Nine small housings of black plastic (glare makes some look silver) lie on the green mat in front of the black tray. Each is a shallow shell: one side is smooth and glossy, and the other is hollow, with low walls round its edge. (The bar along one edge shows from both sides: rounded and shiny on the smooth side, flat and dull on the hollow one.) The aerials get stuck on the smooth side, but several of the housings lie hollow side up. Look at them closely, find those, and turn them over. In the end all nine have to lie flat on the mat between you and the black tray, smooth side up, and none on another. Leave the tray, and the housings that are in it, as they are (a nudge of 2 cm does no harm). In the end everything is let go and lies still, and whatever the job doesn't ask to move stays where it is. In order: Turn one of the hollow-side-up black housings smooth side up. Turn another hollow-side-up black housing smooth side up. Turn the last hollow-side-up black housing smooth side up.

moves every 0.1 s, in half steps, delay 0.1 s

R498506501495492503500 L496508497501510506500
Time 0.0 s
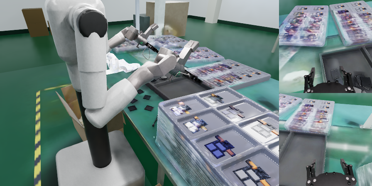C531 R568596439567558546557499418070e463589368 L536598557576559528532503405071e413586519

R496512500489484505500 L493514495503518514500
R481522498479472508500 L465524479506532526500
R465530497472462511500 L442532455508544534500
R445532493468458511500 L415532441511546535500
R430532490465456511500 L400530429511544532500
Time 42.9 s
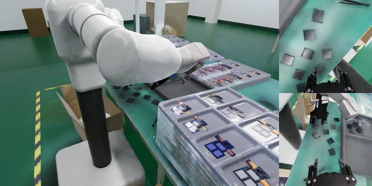C531 R518593424468571563578481560059e491522321 L482615457509598482468486406052e456533543

hold
hold
hold
hold
hold
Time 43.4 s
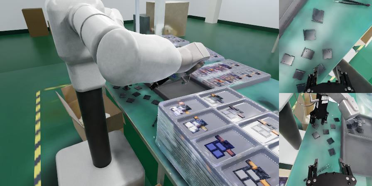C531 R518593424468571563578481560059e491522321 L482615457510598482468486406052e456533543

done
